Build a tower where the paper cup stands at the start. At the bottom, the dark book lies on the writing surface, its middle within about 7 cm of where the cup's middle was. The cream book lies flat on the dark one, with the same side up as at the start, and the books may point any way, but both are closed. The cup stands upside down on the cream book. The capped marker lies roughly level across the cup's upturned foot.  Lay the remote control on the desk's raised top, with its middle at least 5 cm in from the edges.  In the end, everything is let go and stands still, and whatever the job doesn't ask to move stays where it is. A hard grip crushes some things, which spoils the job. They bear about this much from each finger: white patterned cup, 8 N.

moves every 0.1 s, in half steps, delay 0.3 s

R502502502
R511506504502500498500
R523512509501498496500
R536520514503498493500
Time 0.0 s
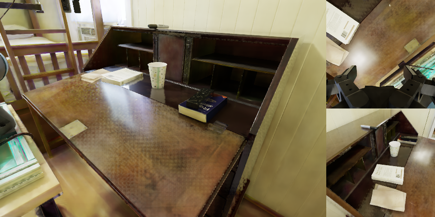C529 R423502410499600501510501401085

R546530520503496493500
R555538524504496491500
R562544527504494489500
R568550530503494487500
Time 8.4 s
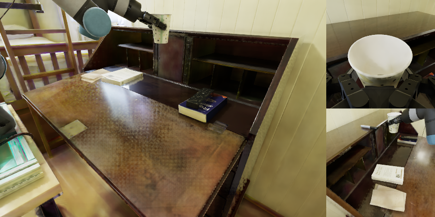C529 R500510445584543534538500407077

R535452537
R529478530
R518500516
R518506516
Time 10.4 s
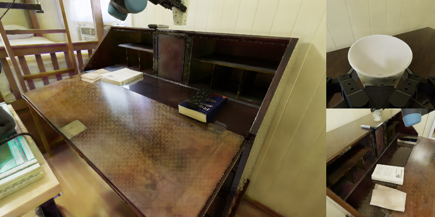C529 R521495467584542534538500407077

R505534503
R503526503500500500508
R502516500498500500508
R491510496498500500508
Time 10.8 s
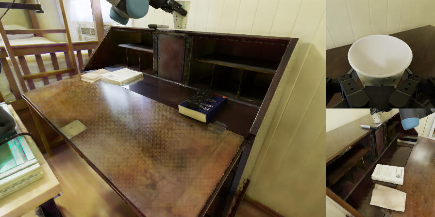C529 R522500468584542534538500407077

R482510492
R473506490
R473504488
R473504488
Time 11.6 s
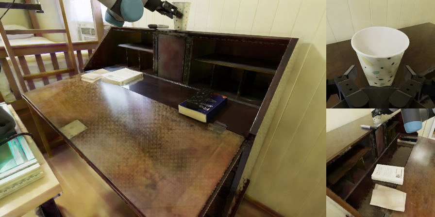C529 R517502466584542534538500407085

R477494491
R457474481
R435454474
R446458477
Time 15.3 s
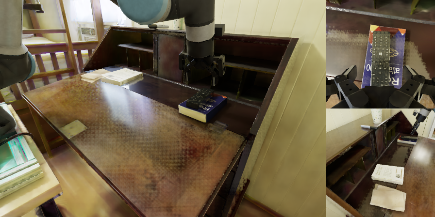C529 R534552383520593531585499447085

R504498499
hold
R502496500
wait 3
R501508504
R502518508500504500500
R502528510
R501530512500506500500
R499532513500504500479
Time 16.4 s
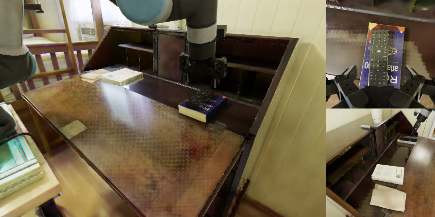C529 R534553382520593532585500448085

R499532513500506502479
R501534512500504502480
R503534512500502502495
R503532512
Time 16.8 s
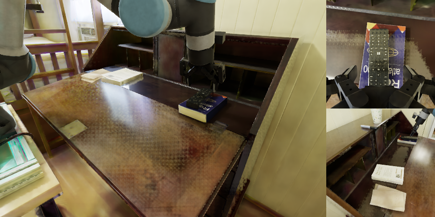C529 R535558384521593531583500445076

R502532510
R502528510
R502526510
R499516506498500500460
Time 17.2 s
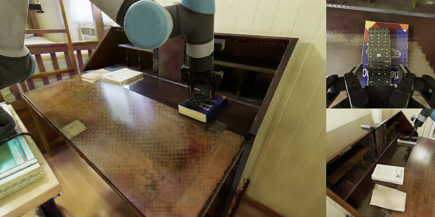C529 R536562385521593531583500444064

R499510504498500500460
R498504502500500500460
R498502502500500500460
R496454501500500500460
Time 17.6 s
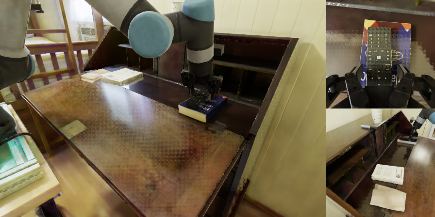C529 R537566386521593531583500444055

R496410501500500500460
R498416500500500500460
R500462502
hold
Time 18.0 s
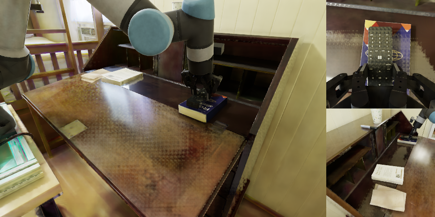C529 R536562386521593531583500444043

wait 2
R496454519500508500490
R490412539500514500490
R485376553500520500490
R485378553500520498490
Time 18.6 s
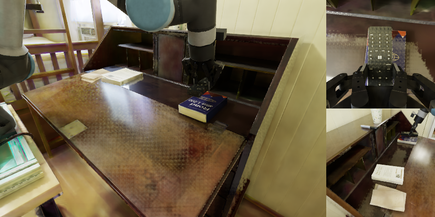C529 R536555387521593531583500444043

R487378552500520498490
R488378554500520498490
R490380556500518500490
R492382557500518500490
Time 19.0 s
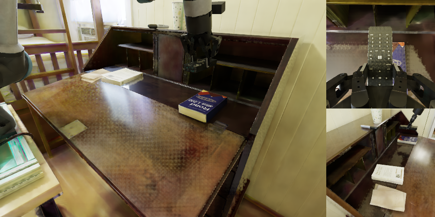C529 R534535395524593528576500435043

R508390564500516500490
R520398571500514500490
R538414577500510500490
R543426581500508500490
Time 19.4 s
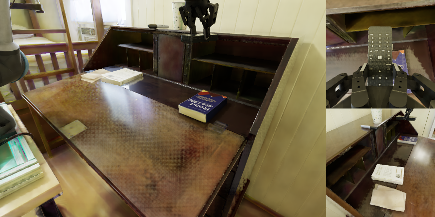C529 R533514405527593525568500427043

R538456561500506500490
R526478541
R518496527498504502490
R512498518
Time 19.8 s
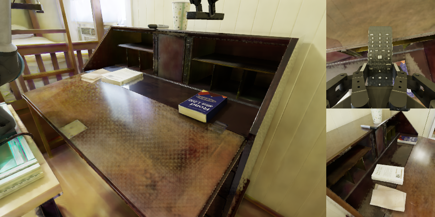C529 R538499417529593524563500423043

R514506517
R514512517
R520516524
R520516524500502500490
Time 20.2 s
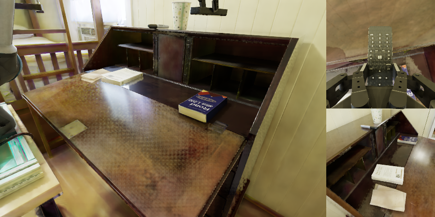C529 R542496424530593523561500421043

R522514524
R522514524
R522514524500502500490
R520514524
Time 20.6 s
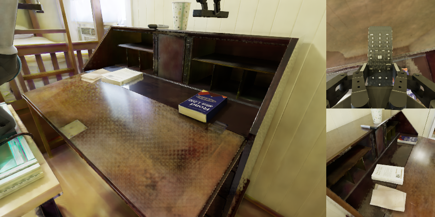C529 R545497427530593523561500421043

R520514526500504500490
R520514526
R522514526
R522514524
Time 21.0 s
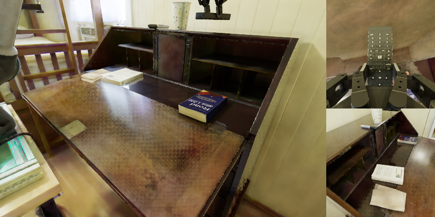C529 R549499432530593523560500420043

R522514524500502500490
R520516524
R520514524500504502490
R520516524
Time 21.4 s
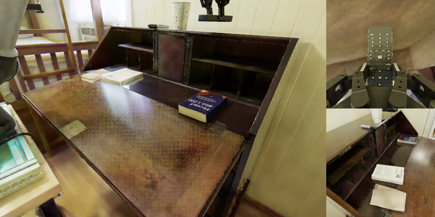C529 R553501436531593522559500419043

R519518522
R517522521
R517526519
R516528517
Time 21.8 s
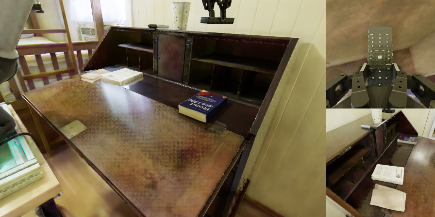C529 R556503440531593522558501418043

R511526512
R508524506
R503518503498500500540
R502512502498500500540
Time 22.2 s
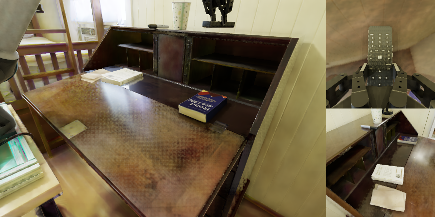C529 R559507444530593522558501418043

R492490494498500500540
R486470485500500500534
R476452468500492500521
R472448457502484500508
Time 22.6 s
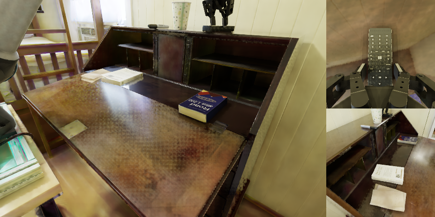C529 R559508444531593522558500418057

R464446440503474497500
R458446434503468497500
R457444426503464495500
R457444428503462497500
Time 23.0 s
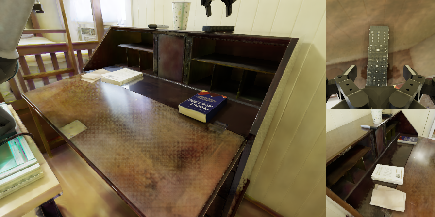C529 R555500439530592524563500422084

R457444428505464497500
R457442428505464497500
R471464453503476497500
R487486478500490500500
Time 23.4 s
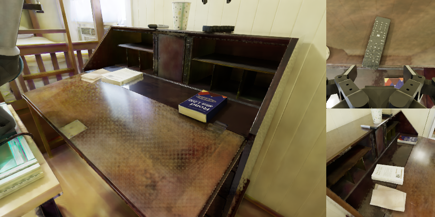C529 R548490426526591533578500438084

R498504498
R500504498
R500506500
R500506500
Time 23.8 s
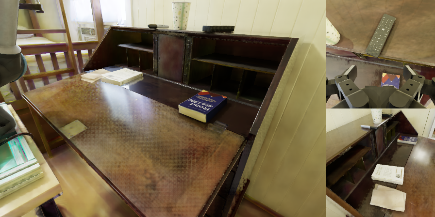C529 R544483419523590538586500448084

R500504500
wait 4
R502504498500498498500
R505514493497494497500
R511528485493488495500
R516540478488482494500
R522556470487474495500
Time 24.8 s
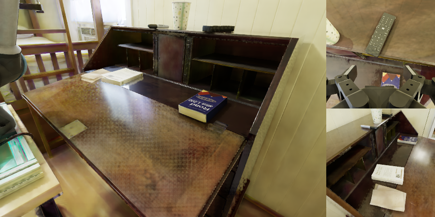C529 R544484419522590537586500449084

R525568464484468493500
R529580456480464492500
R528588451478460493500
R529598446478456493500
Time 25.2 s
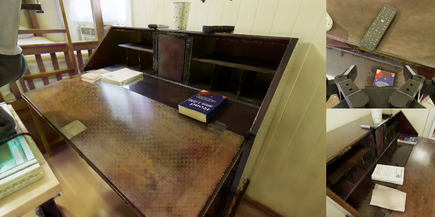C529 R547492415521592534592494460084

R526604441476452495500
R525608439476450495500
R521610438477448497500
R518612436477446499500
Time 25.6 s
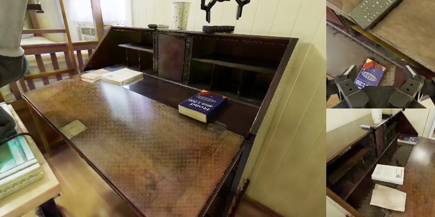C529 R552508406517595526598486486084

R514610435478444501500
R510608436478444501500
R506604437480446502500
R503600440482450504500
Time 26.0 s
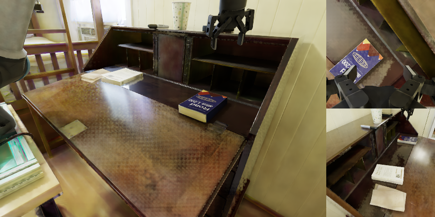C529 R555527396512598517597485521084

R502592444485452505500
R499584449487456505500
R496574454489460507500
R495564460491466506500
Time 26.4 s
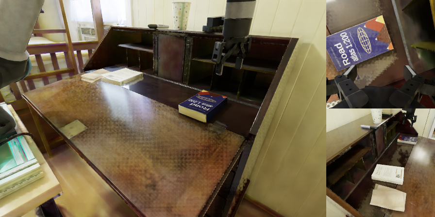C529 R556545385506600508584491553084

R495554468493472506500
R497540476495478503500
R496526484497486503500
R498512490498494500500
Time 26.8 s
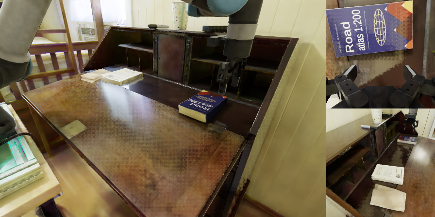C529 R556557378502600502570497571084

R499506496
R499502496
hold
hold
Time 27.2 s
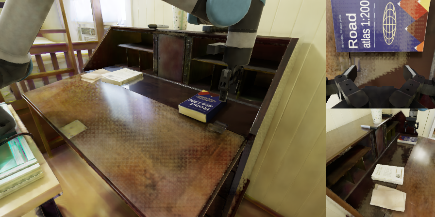C529 R555562375500600500563500578084

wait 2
R502510500
R502522500
R502532500
R500534500
R500536500
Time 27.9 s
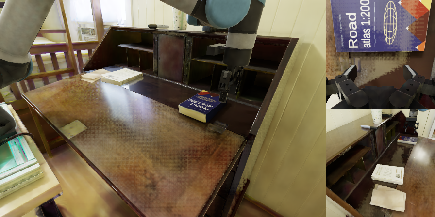C529 R556563375500600500563500578084

R498538500
R498540500
R498538500
R496536501
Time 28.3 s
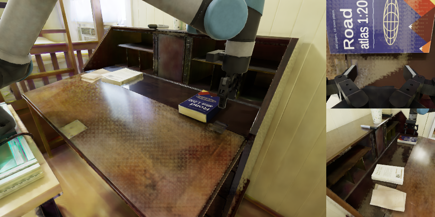C529 R556568375501600500563500578084

R495534503
R488524509
R481516515500502502500
R473508518500506502500
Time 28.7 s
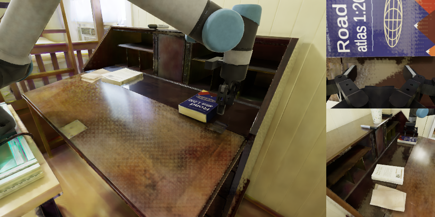C529 R556574375501600500563500578084

R471502519500512500500
R471498519500514500500
R469498519500514500500
R472498521500512500500
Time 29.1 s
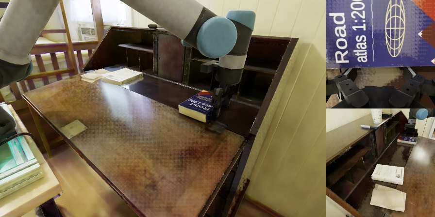C529 R552577376500600500565500576084

R472498523500512500500
R474498522500510500500
R473498525500510500500
R473498525502508500500
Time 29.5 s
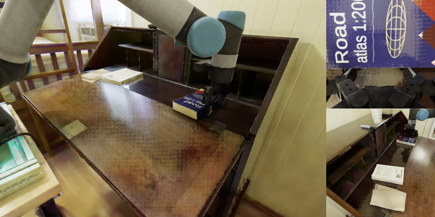C529 R547577379500600500571500571084

R473496527502508500500
R475496526500506500500
R476496528500506498500
R478498528
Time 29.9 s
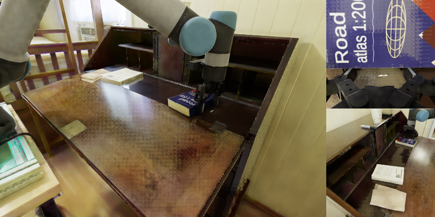C529 R543577383499600500575501566084

R478498528500504500500
R478498528
R476498528
R476498528502502500500
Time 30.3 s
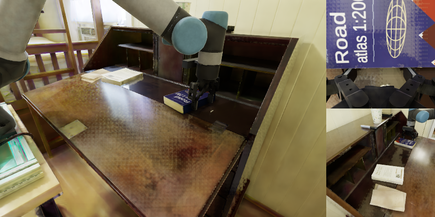C529 R538577387500600500577500564084

R478496530
R478496530
R478498530
R478498530
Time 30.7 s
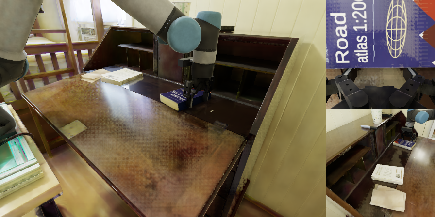C529 R534577391500600500578500562084

R480498531
R480496531500498500500
R480498531
R480498529500496498500
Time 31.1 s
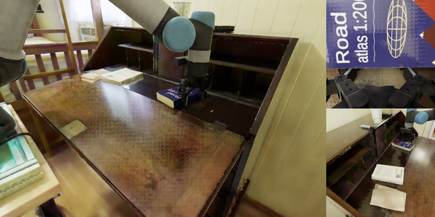C529 R530577396500600500578500562084

R480498531500496498500
R480496531500494500500
R478496532
R478498530500494500500
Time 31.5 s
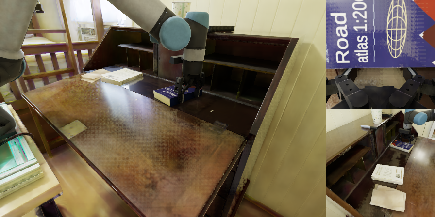C529 R527577401500600500577500563084

R478498530500494500500
R480498531500490500500
R480498531500490500500
R480498531500490500500
